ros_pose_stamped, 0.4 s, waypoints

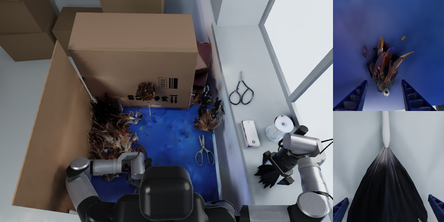R 197 -550 235, -14 2 -99, -91 -39 12, 103. L 196 153 17, -17 13 -98, -39 -92 -5, 47. Camera -28 -31 1312, 49 -1 -87, -4 -100 -1
right_pose: {position: {x: 0.1974, y: -0.5498, z: 0.2353}, orientation: {x: 0.830, y: -0.552, z: -0.065, w: 0.032}}
right_gripper: {position: 0.1034}
left_pose: {position: {x: 0.1956, y: 0.1529, z: 0.0168}, orientation: {x: -0.975, y: 0.194, z: 0.098, w: 0.048}}
left_gripper: {position: 0.0468}

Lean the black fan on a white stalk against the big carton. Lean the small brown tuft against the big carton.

right_pose: {position: {x: 0.1973, y: -0.5501, z: 0.2352}, orientation: {x: 0.830, y: -0.553, z: -0.065, w: 0.033}}
right_gripper: {position: 0.0861}
left_pose: {position: {x: 0.1952, y: 0.1512, z: 0.0168}, orientation: {x: -0.975, y: 0.195, z: 0.098, w: 0.046}}
left_gripper: {position: 0.0291}
